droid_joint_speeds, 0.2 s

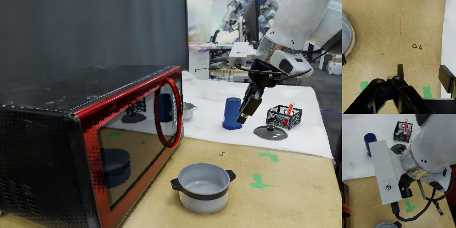R joints -5 27 -7 -128 -99 185 -113, 553 -11 161, 40 -4 -91, 33 -93 18, 55. Camera 316 577 394, 61 -71 -35, -77 -64 -4

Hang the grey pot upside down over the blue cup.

[0.27, 0.13, -0.22, 0.15, -0.46, 0.37, 0.19, 0.38]
